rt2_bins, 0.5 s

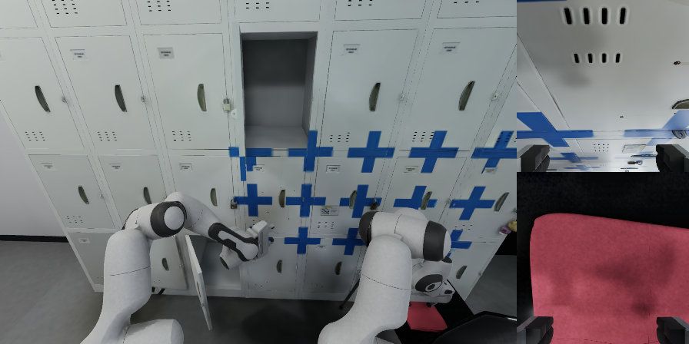R 366 -706 39, -2 2 -100, 0 -100 -2, 76. L 592 -61 216, 68 -74 1, -1 0 100, 78. Camera -294 -50 1015, 89 5 -45, 5 -100 -1

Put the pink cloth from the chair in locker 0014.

0 128 128 121 127 128 128 1 119 143 147 128 128 126 0
